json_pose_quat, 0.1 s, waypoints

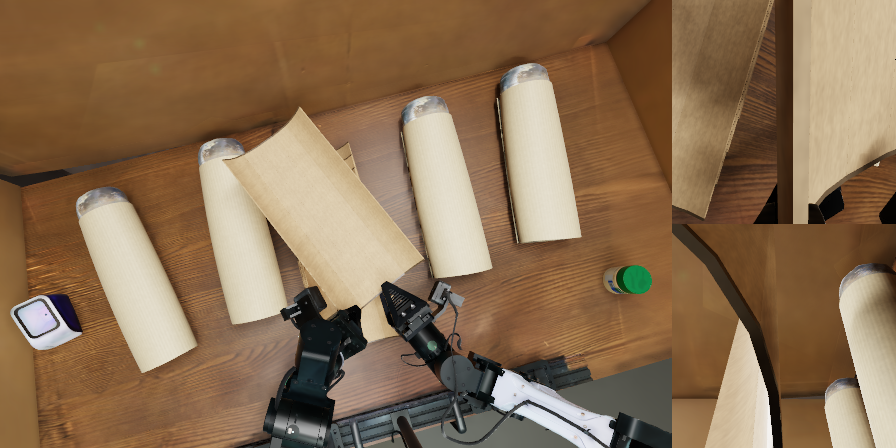R 291 -19 233, 92 39 -2, -3 0 -100, 82. L 267 54 261, 41 -53 -75, 29 -70 65, 4. Camera 313 70 1034, 15 -4 -99, -28 -96 0
{"right": {"position": [0.291, -0.019, 0.233], "rotation": [0.585, -0.596, 0.396, -0.382], "gripper": 0.082}, "left": {"position": [0.267, 0.054, 0.261], "rotation": [0.324, 0.910, 0.210, 0.149], "gripper": 0.004}}

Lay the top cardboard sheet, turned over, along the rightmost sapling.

{"right": {"position": [0.292, -0.019, 0.230], "rotation": [0.580, -0.598, 0.394, -0.387]}, "left": {"position": [0.267, 0.053, 0.261], "rotation": [0.325, 0.911, 0.208, 0.149], "gripper": 0.000}}
